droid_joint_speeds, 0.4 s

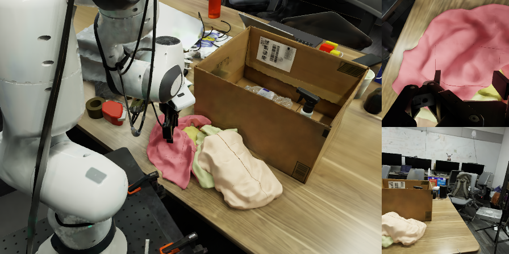R joints 34 13 2 -150 -5 162 80, 338 258 101, -1 -1 -100, 64 77 -1, 74. Camera 41 -386 845, 35 61 -71, 87 -50 0

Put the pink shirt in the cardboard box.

[0.02, 0.16, -0.03, 0.04, -0.03, 0.13, 0.03, 0.16]
